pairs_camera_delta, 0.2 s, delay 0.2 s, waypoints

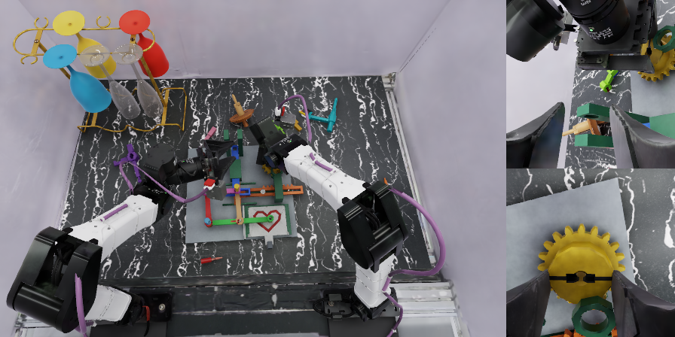R 68 -28 861, 8 -15 99, 98 18 -5, 56. L -57 -43 725, 94 -25 25, 7 82 56, 44. Camera 839, 1 -37 -93

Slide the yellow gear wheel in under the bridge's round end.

R: position x=+4 y=+15 z=-6 rotation rx=-0.2 ry=+0.4 rz=+1.1 grip=-41 | L: position x=+0 y=+0 z=+1 rotation rx=-0.1 ry=+0.3 rz=-0.2 grip=+1
